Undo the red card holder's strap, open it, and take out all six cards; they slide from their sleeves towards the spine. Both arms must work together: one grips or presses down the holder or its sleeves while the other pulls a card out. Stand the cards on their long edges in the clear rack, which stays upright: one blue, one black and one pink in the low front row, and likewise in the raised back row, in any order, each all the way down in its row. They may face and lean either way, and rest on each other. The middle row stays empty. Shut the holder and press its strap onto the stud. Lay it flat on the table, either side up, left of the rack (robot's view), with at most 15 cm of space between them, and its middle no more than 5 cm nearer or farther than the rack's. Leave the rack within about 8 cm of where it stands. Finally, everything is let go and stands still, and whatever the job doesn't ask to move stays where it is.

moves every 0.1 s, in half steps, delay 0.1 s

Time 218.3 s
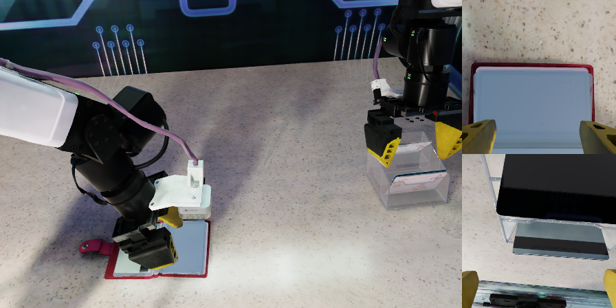C541 R563598358499597475596508527095 L477616336540591497500497400064

R323460471558422566500 L506430500503508454500
R321460475560420568500 L484404501506512438500
R319460479562420570500 L436404502515510423521
R317460481566420572500 L400424492517512417521
R313462480566418574500 L381470483515508421522
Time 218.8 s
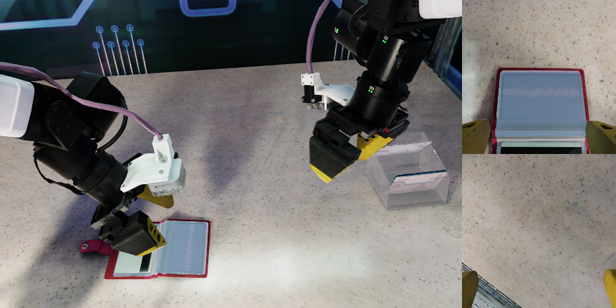C541 R532594348473596497565521573095 L467606339565576500500500400084

R311460478567418576500 L381498485515506423511
R311458478567420576500 L415526485510504436506
R313456476567422576500 L445542485505502450500
R321468483558436568500 L487522489506502466500
R324478487548450561500 L506502496505498476500
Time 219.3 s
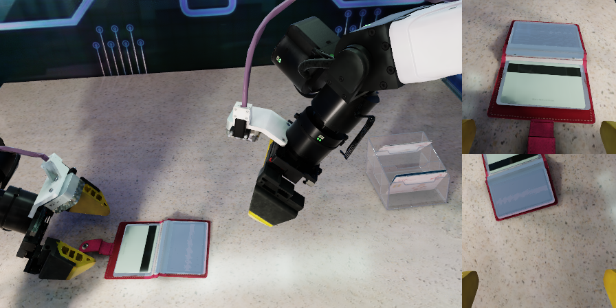C541 R504597340445584502521512597095 L448615338584555501503497400094

R336510496531468546500 L510486503505496482500
R348542499518482533500 L508482500505496486500
R376550500510490525500 L506484500505496488500
R393542505509496523500 L506486500503496488500
R419516515511500523500 L506486500503496488500
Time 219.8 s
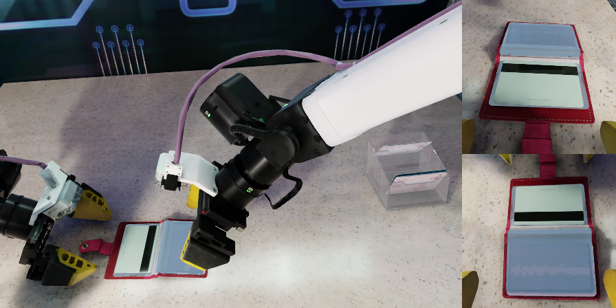C541 R480611335436577496500506600095 L448615338586551500502498400094

R433498520513500523500 L506486500503496488500
R449478521513500521500 L504488498503496490500
R457466519513500521500 L502492498500496494500
R465464516511500519500 L500496496
R467466514509498517500
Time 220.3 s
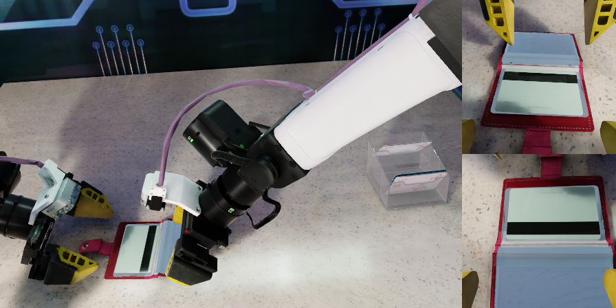C541 R475617335435575496500505600095 L449614338588547502503498400094

R469468512509498517500
R469468512509498517500 L498498502
R471468512509498517500
R473470510509498515500
R477474509507498512500
